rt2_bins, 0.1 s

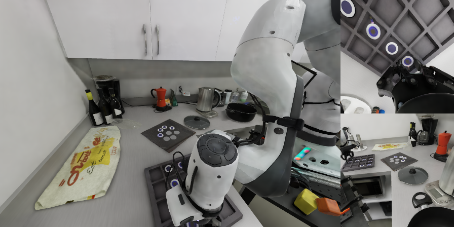R 309 489 19, 0 0 -100, -99 -15 0, 48. Camera 299 654 498, 49 -74 -46, -83 -56 2

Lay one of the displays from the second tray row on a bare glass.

0 128 128 128 128 128 127 233
